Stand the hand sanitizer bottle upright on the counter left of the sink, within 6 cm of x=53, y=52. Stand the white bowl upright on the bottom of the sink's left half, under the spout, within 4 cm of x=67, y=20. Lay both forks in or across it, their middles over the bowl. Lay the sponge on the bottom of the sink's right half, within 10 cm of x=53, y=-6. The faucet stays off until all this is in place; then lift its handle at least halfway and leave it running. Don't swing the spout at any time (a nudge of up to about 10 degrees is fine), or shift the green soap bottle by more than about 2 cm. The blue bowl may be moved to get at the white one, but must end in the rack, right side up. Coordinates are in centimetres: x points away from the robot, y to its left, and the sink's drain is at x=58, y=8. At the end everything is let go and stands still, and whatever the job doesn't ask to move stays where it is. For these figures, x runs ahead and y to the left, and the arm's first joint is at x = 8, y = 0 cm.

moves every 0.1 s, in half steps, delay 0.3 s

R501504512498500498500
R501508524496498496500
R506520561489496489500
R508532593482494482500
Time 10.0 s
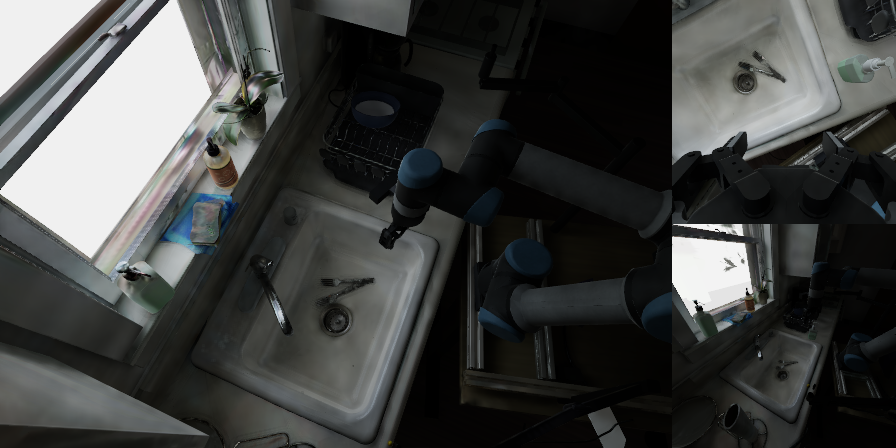C563 R533739363500600501572499569085

R514546634475494473494
R517556665469492467494
R518562687466490462490
R521566699462490460491
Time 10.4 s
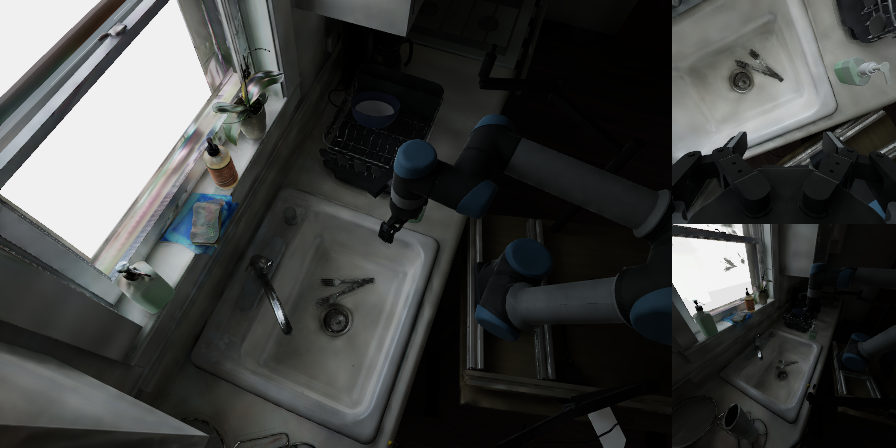C563 R533741369504600498571499570085

R522568708462490460493
R524570710460490460493
R525572696462490462494
R527572680464490462494
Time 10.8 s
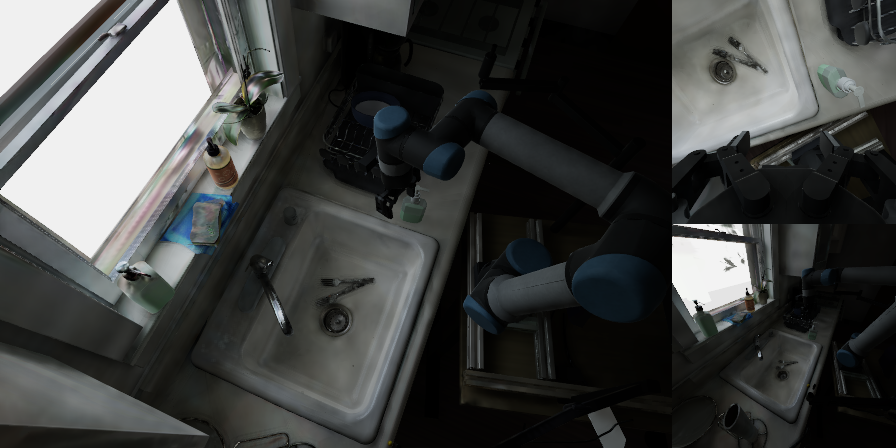C563 R534748390519597486568498573077

R536580633466490464494
R545586589467490466495
R545580545473492473500
R543570515478494478500
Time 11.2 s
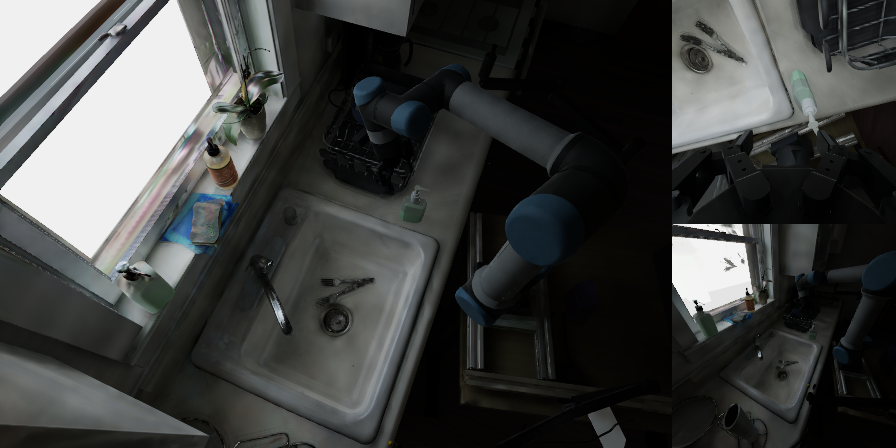C563 R537756414535590472565498576071

R530550501485496486500
R521532496491498491500
R513520495494500495500
R509512495
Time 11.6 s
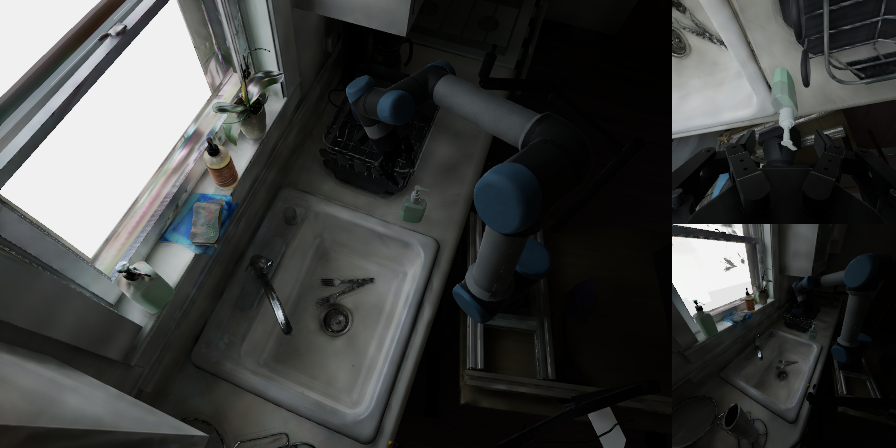C563 R542765422546581464562500578067

R507508495
R506508497
R504506496
R502504498
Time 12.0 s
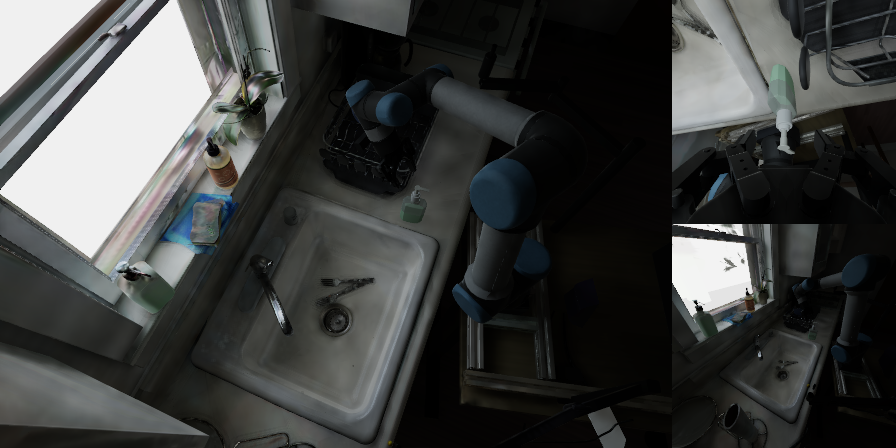C563 R543768421548579462562500579067

hold
hold
hold
hold
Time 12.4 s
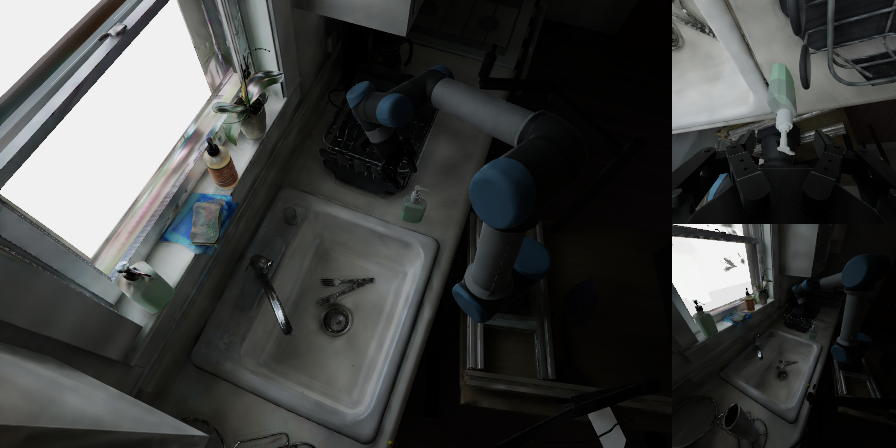C563 R544768421548579462562500579067

hold
R509512493500498500493
R518528486500498500493
R535554472500498500482
R548574461502500500482
R548574461502500500488
R544566464502500500489
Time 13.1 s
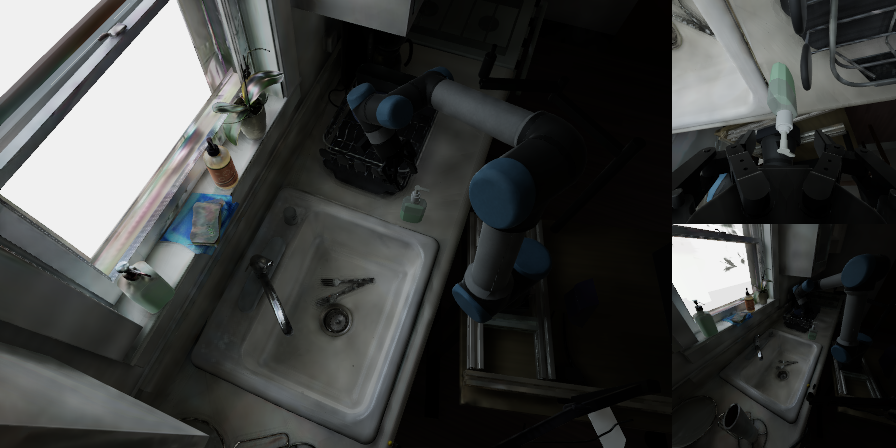C563 R545770420549578462561501579063

R531546475502500500460
R520528486502500500460
R511514493502500500460
R506504497
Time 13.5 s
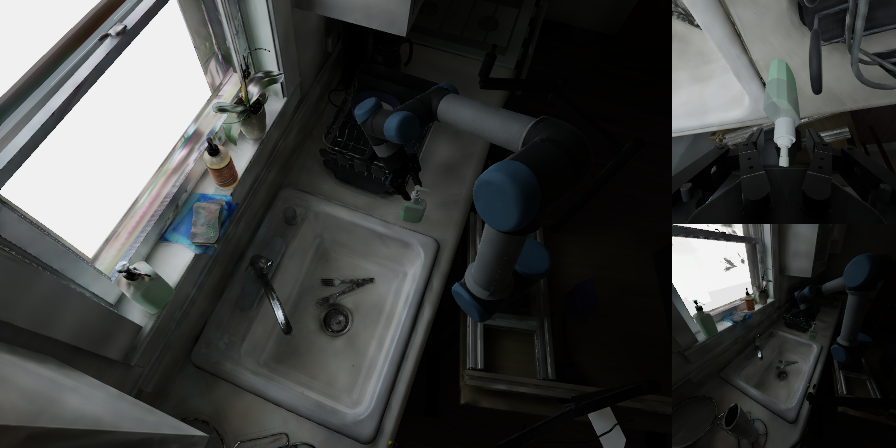C563 R550779416549578462561500579048

R502500498500500500467
R502498500500500500475
R500498500500500500475
R500498500500500500475
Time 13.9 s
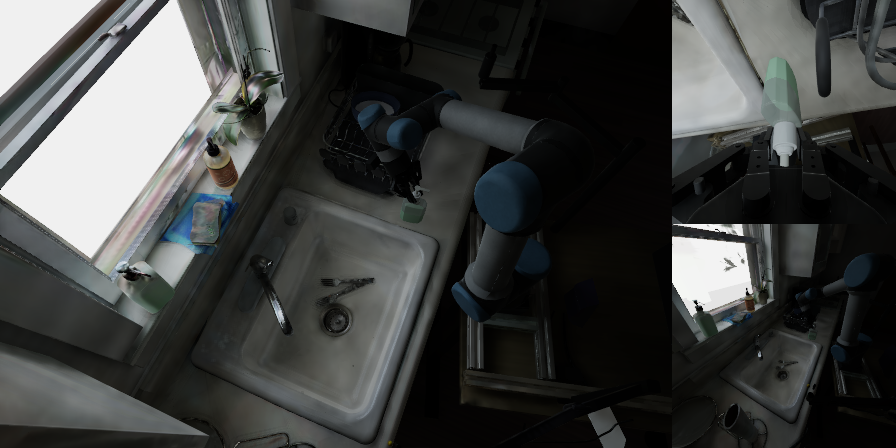C563 R552781414549579462561500579025

R502482498
R502466496
R500432482
R497400468500502500490
R478402421502510500490
R459414377502518500490
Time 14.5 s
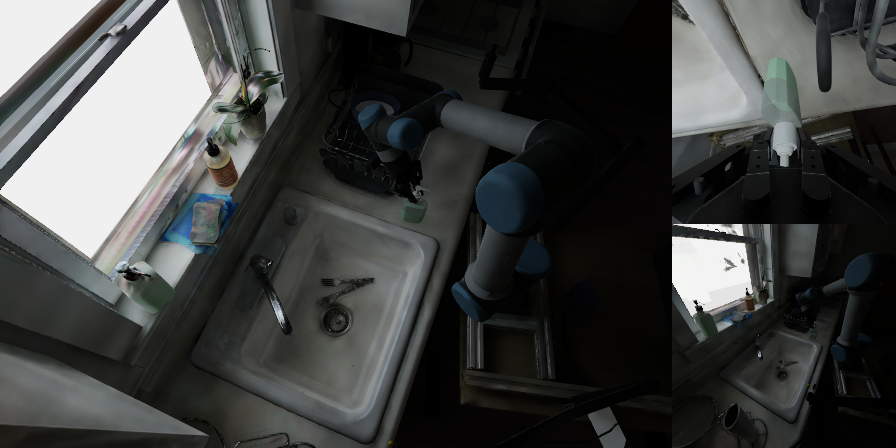C563 R552780414549578462561500579025

R439434335502526502490
R424452303502532502490
R419466282500534502490
R416474270500536500490
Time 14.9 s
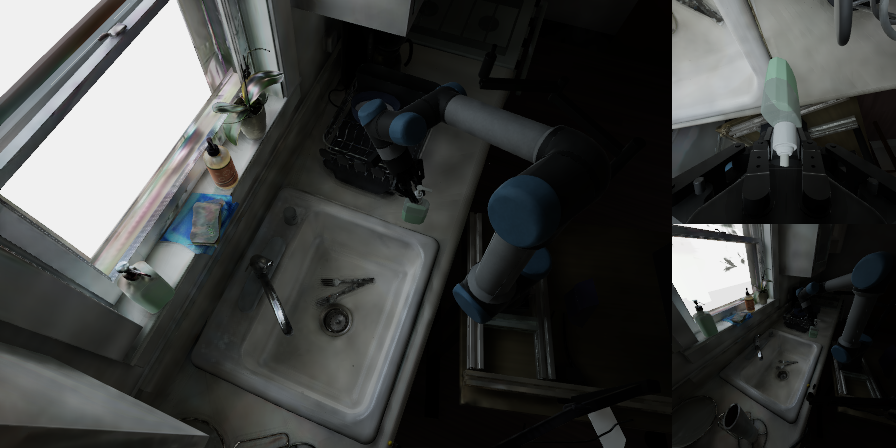C563 R550770406548578460564500577025

R419480264500536500490
R421484260500538500490
R425488257500538500490
R428492255500538500490
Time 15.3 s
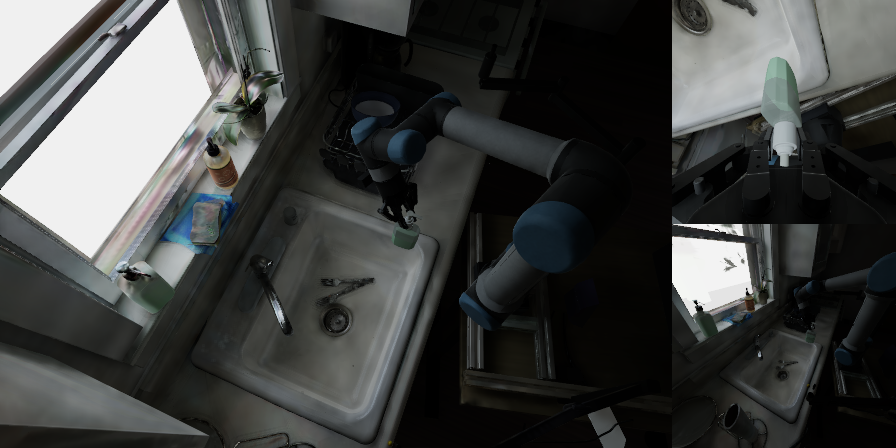C563 R541766381541579455574500567025

R430496255500536500490
R432496255498536500490
R434498254498536500490
R434498254498536500490
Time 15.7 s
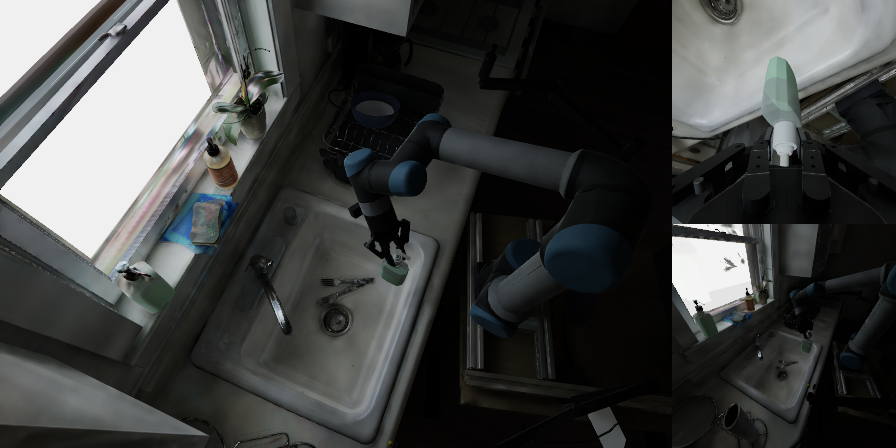C563 R531765353534579449584500555025

R434498254498536500490
R434498254498536500490
R434498252498536500490
R436498252498536500490
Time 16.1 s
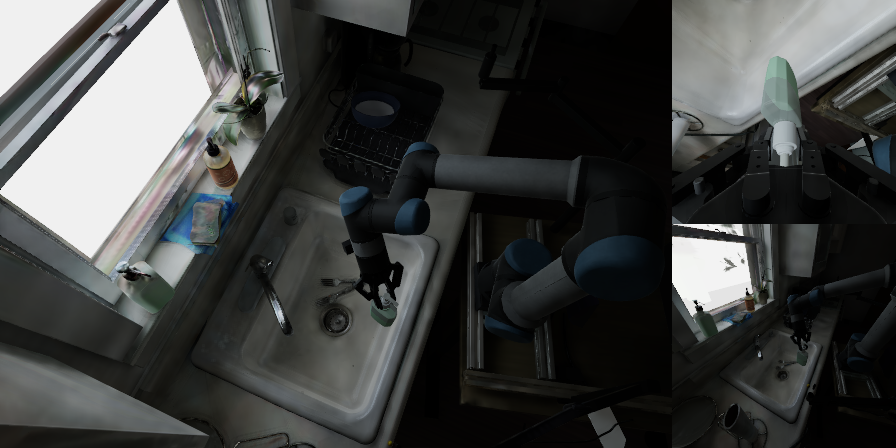C563 R523765324526579445591500542025

R436498252498536500490
R436498252498536500490
R436498256498536500490
R435500258498536500490
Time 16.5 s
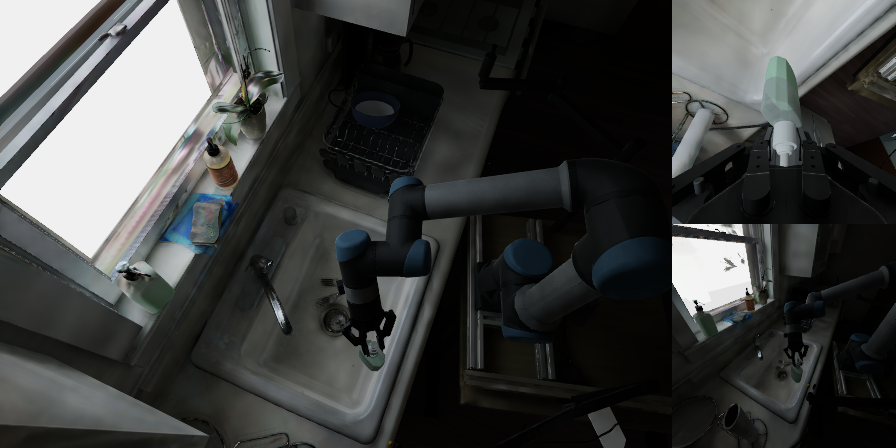C563 R514765295517579441596500527025

R443514283498530500490
R450528308498524502490
R459554337498516502490
R467576360498510502490
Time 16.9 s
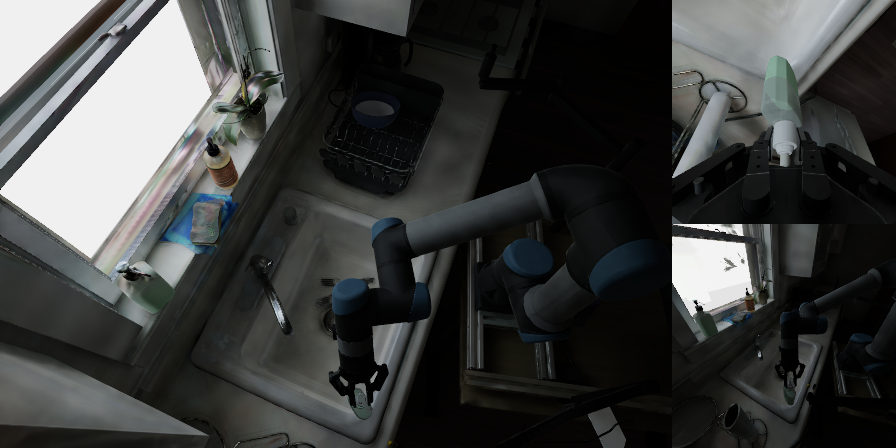C563 R506766267508579440599499513025

R475576393
R480570419
R487554448
R491542467
